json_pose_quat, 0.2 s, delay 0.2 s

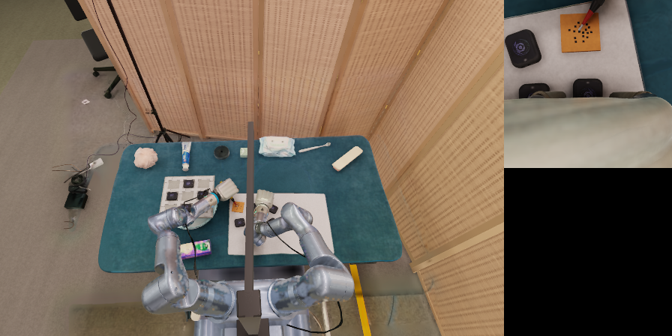R 443 -39 36, 10 46 -88, 98 -21 0, 52, tips -21 90 125, -35 131 145, -32 80 87, -47 77 77, -62 78 66. L 504 97 40, 18 -1 -98, 54 -84 11, 12, tips -2 96 111, 17 113 139, 24 77 98, 36 78 78, 52 78 69. Camera -129 -8 1287, 53 -1 -85, -3 -100 -1
{"right": {"position": [0.443, -0.039, 0.036], "rotation": [0.150, -0.755, -0.609, -0.190], "gripper": 0.052, "thumb": [-0.021, 0.090, 0.125], "index": [-0.035, 0.131, 0.145], "middle": [-0.032, 0.080, 0.087], "ring": [-0.047, 0.077, 0.077], "little": [-0.062, 0.078, 0.066]}, "left": {"position": [0.504, 0.097, 0.040], "rotation": [0.031, 0.955, 0.283, 0.084], "gripper": 0.012, "thumb": [-0.002, 0.096, 0.111], "index": [0.017, 0.113, 0.139], "middle": [0.024, 0.077, 0.098], "ring": [0.036, 0.078, 0.078], "little": [0.052, 0.078, 0.069]}}

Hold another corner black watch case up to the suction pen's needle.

{"right": {"position": [0.444, -0.039, 0.024], "rotation": [0.150, -0.755, -0.609, -0.189], "gripper": 0.060, "thumb": [-0.021, 0.090, 0.124], "index": [-0.035, 0.130, 0.145]}, "left": {"position": [0.504, 0.096, 0.040], "rotation": [0.031, 0.955, 0.283, 0.083], "gripper": 0.000}}
